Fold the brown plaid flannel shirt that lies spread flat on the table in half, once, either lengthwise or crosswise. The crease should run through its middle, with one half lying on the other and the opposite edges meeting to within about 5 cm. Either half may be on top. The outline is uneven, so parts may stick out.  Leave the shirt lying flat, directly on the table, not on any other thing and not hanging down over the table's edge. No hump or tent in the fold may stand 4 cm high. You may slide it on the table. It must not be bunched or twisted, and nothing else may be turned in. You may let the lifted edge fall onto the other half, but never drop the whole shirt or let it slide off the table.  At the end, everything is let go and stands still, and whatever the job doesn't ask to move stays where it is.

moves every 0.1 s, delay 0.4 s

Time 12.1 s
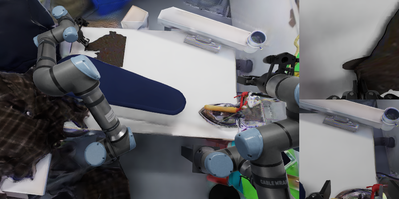C577 R600667312505588548600499493088 L378767414507600496592492461009

hold
hold
hold
hold
hold
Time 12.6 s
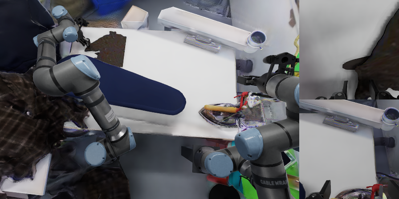C577 R600667312505588548600499493088 L378767414507600496592492461036

hold
hold
hold
L500489499
L499478499
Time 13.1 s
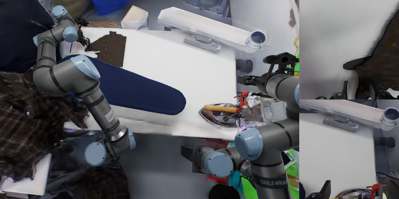C577 R600667312505588548600499493088 L378767414507600496592492461035

L498457494500500500525
L496437490501500500525
L495423480501500500540
L495414471501500500540
L495413463500500500540
L496416457500500500528
L497429459500500500519
L498441463500500500513
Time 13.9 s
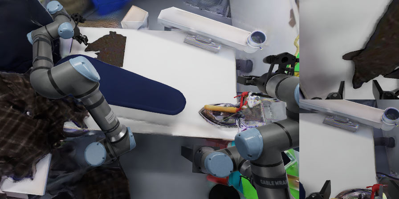C577 R600667312505588548600499493088 L377755412507600495592492461053

L498459473500500500507
L499474482
L499485490
L500492495
L500495497
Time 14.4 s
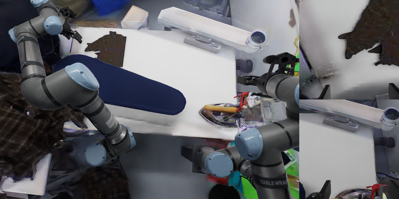C577 R600667312505588548600499493088 L376732401507600495592491461087

L500497498
L500498499
hold
hold
hold
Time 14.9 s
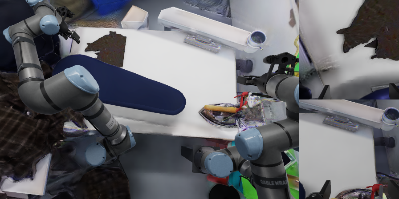C577 R600667312505588548600499493088 L376728397507600495592491461088

hold
hold
hold
hold
hold
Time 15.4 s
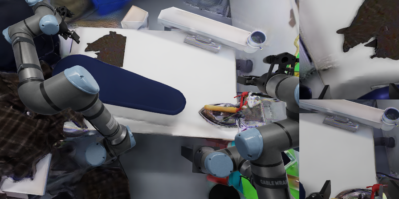C577 R600667312505588548600499493088 L376727397507600495592492461088

hold
hold
hold
hold
hold
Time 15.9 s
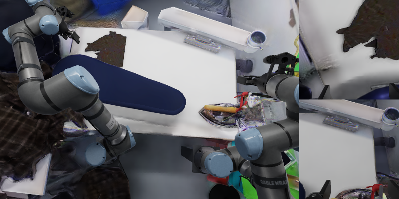C577 R600667312505588548600499493088 L376727397507600495592492461088

hold
hold
hold
hold
hold
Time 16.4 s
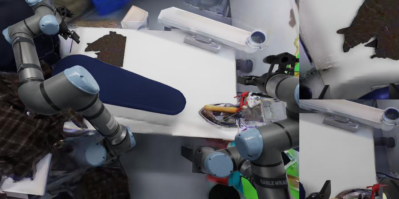C577 R600667312505588548600499493088 L376727397507600495592492461088

done
